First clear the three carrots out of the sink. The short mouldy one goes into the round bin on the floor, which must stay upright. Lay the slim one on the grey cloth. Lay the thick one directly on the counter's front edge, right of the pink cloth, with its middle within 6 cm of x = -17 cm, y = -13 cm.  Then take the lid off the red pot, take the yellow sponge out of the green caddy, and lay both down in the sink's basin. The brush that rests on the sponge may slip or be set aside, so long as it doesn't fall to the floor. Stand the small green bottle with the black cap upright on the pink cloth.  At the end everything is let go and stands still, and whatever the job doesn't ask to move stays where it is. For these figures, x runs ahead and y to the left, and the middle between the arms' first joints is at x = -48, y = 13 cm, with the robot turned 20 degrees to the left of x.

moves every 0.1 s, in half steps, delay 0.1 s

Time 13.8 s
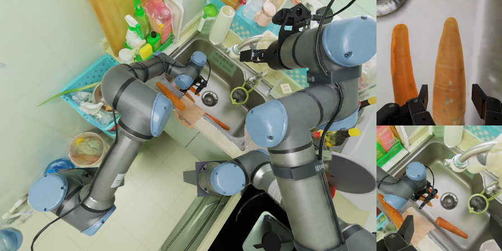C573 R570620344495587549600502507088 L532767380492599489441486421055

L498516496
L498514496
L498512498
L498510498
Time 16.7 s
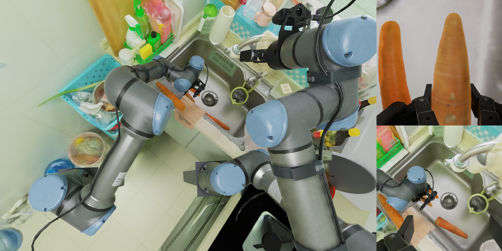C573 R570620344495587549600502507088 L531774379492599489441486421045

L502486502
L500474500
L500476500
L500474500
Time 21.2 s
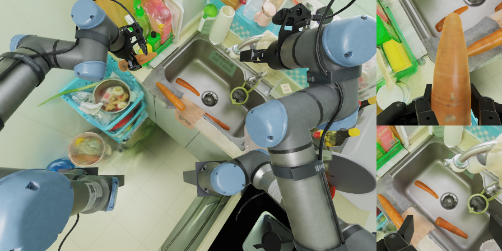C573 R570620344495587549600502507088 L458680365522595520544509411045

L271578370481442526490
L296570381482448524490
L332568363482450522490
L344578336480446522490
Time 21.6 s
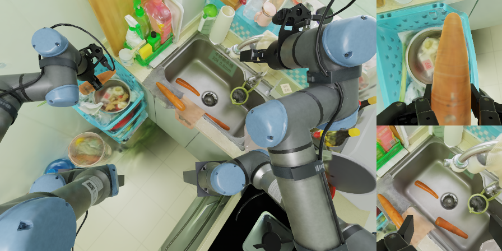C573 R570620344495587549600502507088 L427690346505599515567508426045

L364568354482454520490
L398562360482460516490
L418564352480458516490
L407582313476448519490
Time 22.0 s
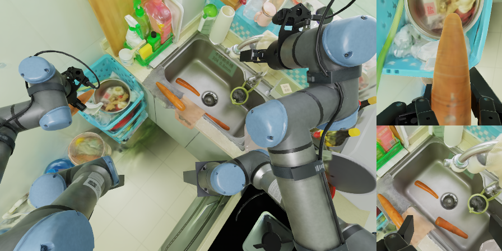C573 R570620344495587549600502507088 L402704315489599500586510450045

L447562359481462514490
L473538414489478509490
L490518463494490505490
L497504490
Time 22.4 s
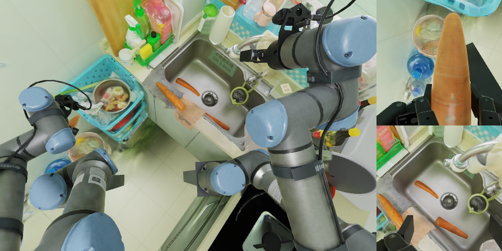C573 R570620344495587549600502507088 L395713296483598490593513465045

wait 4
L498504500
L496510500499496494490
L494518503497490490490
L490528505496484482490
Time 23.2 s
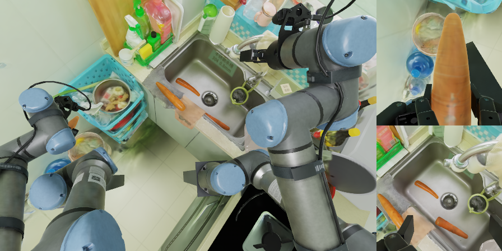C573 R570620344495587549600502507088 L394714296486598488594509467045

L487538507494480479490
L481546510495474472490
L479554510497468468490
L475560511498462464490
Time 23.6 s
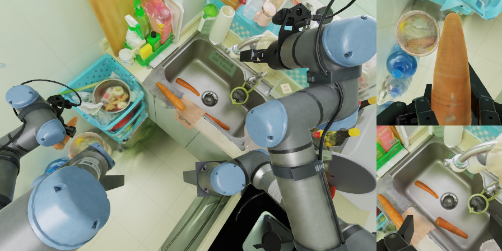C573 R570620344495587549600502507088 L391724298508598484598490485045

L473566511500458460490
L471570513501454458490
L469574513505450455490
L467576512509446453490
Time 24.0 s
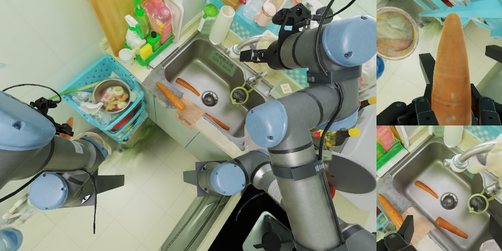C573 R570620344495587549600502507088 L386737300538592492592463514045

L463578512511442453490
L461580512515438452490
L459580512519434454490
L457576513523430453490
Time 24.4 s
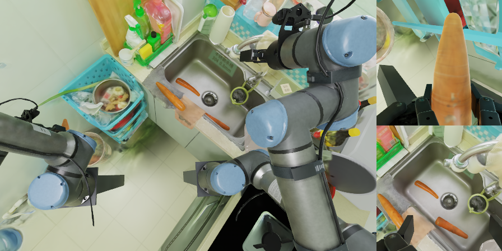C573 R570620344495587549600502507088 L379751302561576522565436540045

L455572513523428455490
L453570513526428459490
L451566511528426463490
L449562512528426465490
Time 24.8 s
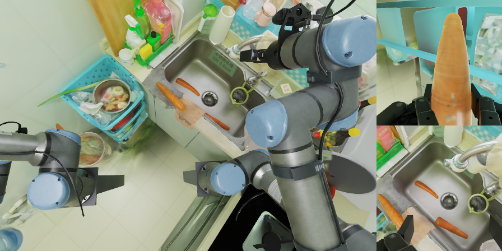C573 R570620344495587549600502507088 L372762304561556556530418549045

L447556510529426469490
L447552508527430471490
L446546506527432475490
L448542506526436477490
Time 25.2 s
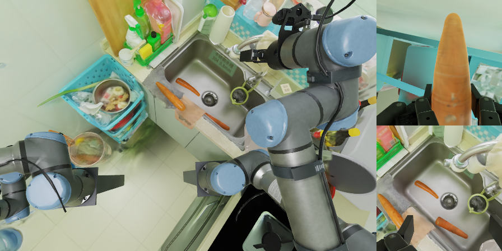C573 R570620344495587549600502507088 L362772305536533587492408538045

L452536503524438481490
L454530503520444482490
L458524501519452486490
L464520500517460488490
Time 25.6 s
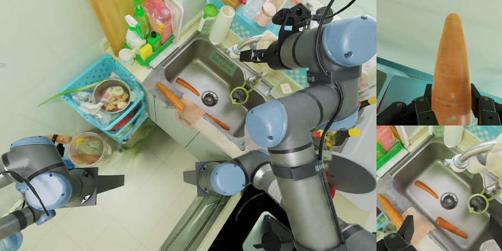C573 R570620344495587549600502507088 L354778306505518598471406518045

L470516499513466491490
L478510500509474493490
L486506500506486495490
L496502498502494498490
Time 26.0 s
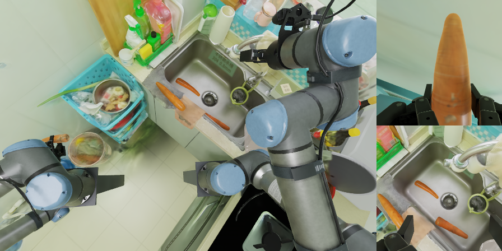C573 R570620344495587549600502507088 L349780306488511599464407506045

hold
hold
hold
hold
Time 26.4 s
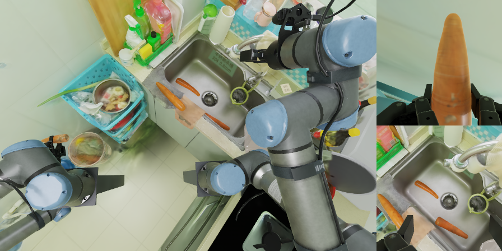C573 R570620344495587549600502507088 L349780306488511599464407506045

L504516502498504502490
L512556503491512509490
L525618503480526520490
L535674504469538529490
L540718502460546537490
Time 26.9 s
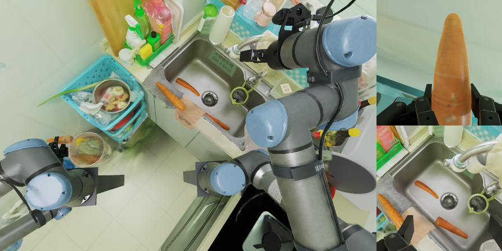C573 R570620344495587549600502507088 L354803306503524597479405524045

L540744498454550543490
L536756494453554547490
L529750493453554551490
L521728492455548551490
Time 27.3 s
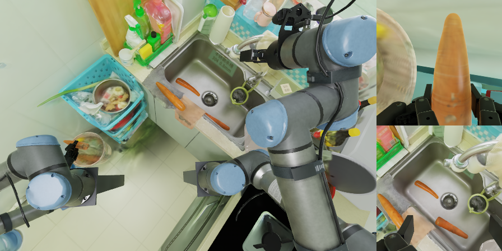C573 R570620344495587549600502507088 L360848305521555581520417552045

L513698493461542548490
L508660495468534544490
L504618498478526535490
L502570500486516524490
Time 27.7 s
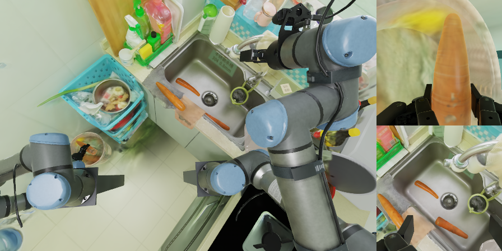C573 R570620344495587549600502507088 L361874304519573565549435558045

L500530498493508509490
L498506500
L498500498
L494500499
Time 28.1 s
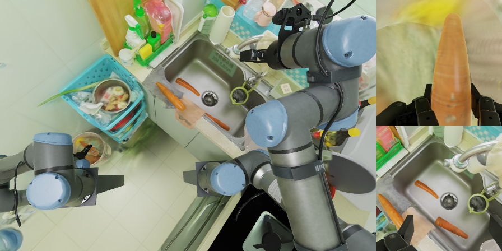C573 R570620344495587549600502507088 L362878304519576562553439558045

L494500499
L496500498
hold
L498500500500500502526
L498500500500500502526
